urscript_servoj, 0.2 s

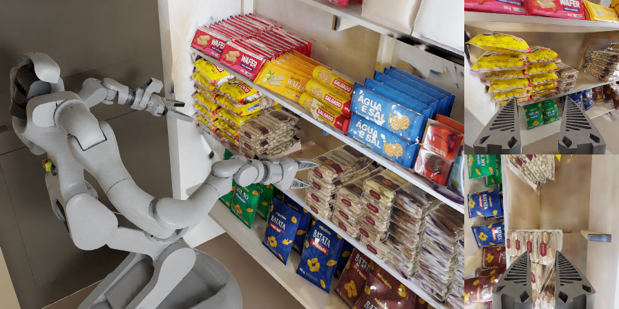R joints -76 -64 -24 -113 -28 -29 22, 447 -348 203, 90 3 -44, 44 1 90, 66. L joints 98 17 -17 -134 -10 58 -25, 329 276 189, 86 -23 -45, -26 -96 0, 119. Base. Camera -622 -1430 1308, 47 68 -56, 82 -57 0
servoj([-1.3276, -1.1195, -0.4233, -1.9686, -0.4802, -0.5121, 0.3917]) # right
rq_move(115) # right
servoj([1.7155, 0.2895, -0.2942, -2.3373, -0.1808, 1.0067, -0.4331]) # left
rq_move(2) # left
set_base([0.000, 0.000, 0.0000])

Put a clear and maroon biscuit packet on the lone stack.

rq_move(116) # right
set_base([0.002, 0.001, 0.0000])
